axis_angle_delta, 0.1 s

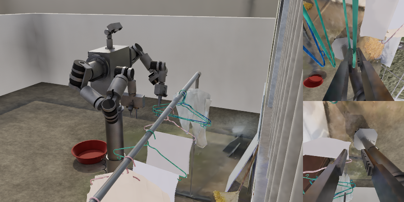R 294 -285 1443, -1 11 -99, -100 0 1, 26. L 351 66 1403, 0 -32 -95, -10 -94 32, 7. Camera 930 -1742 2125, -31 89 -34, 94 33 0

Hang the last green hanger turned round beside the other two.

right position: 0.0 0.0 0.0; rotation: -0.89 -0.42 -0.16 0.1
left position: -1.4 1.1 -1.6; rotation: 0.67 -0.67 0.33 3.0; gripper: 0.0
